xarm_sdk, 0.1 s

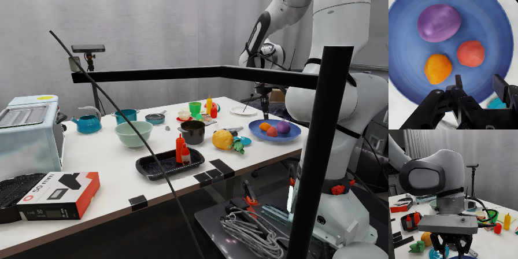R 459 -247 109, -14 -14 -98, -74 68 1, 48. Camera -338 570 485, 82 -44 -38, -48 -88 0
arm.set_servo_cartesian([459.3, -247.4, 109.5, 179.5, -11.2, -132.4])
arm.set_gripper_position(465)

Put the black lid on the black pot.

arm.set_servo_cartesian([489.2, -215.7, 115.8, 178.4, -7.5, -119.3])
arm.set_gripper_position(470)
